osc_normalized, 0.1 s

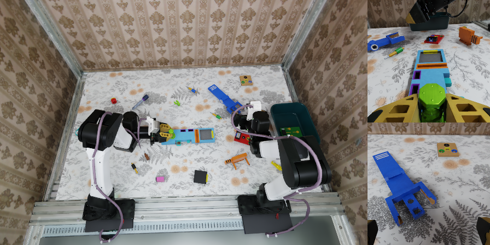R 383 -286 89, 90 0 -43, 1 -100 2, 93. L 312 61 61, 1 -100 -10, -100 -1 -2, 21. Camera -138 -9 939, 49 1 -87, -3 -100 -2

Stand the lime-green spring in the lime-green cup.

[0.000, 0.000, 0.000, 0.000, 0.000, 0.000, -1.00, 0.001, -0.004, -0.003, 0.000, 0.000, 0.000, 0.81]
